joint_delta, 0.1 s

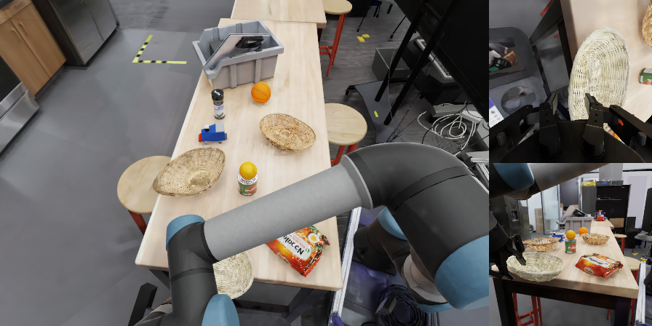R joints -144 -63 85 -94 -114 38, 451 367 64, 2 -50 -87, 3 -87 50, 45. Camera 291 444 788, 22 -56 -80, -93 -37 0

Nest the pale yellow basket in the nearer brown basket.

R497498506495500498499
